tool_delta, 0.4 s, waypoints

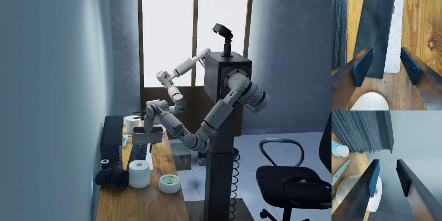R -200 759 1986, -96 21 18, -18 -97 19, 27. L -113 828 1607, -11 90 42, 99 5 15, 43. Camera 928, 0 34 94, 100 0 0

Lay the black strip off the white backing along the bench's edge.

R510497540478520481499 L539501573498510517497
